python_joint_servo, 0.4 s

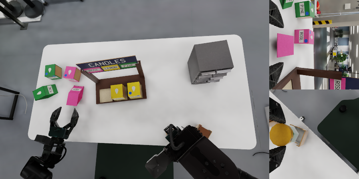R joints -142 -80 160 -146 9 20 70, 273 -265 157, 0 0 -100, 72 70 0, 53. L joints 31 38 -13 -107 27 -17 18, 405 281 66, 97 -8 -21, -8 -100 0, 78. Camera 305 -201 861, 24 16 -96, 4 -99 -15
right.servo_j([-2.485, -1.388, 2.788, -2.547, 0.150, 0.342, 1.215])
right.gripper.move(0.053)
left.servo_j([0.545, 0.667, -0.227, -1.867, 0.467, -0.299, 0.307])
left.gripper.move(0.078)

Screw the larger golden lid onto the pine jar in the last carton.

right.servo_j([-2.458, -1.359, 2.787, -2.537, 0.150, 0.350, 1.174])
right.gripper.move(0.011)
left.servo_j([0.544, 0.666, -0.227, -1.866, 0.466, -0.300, 0.305])
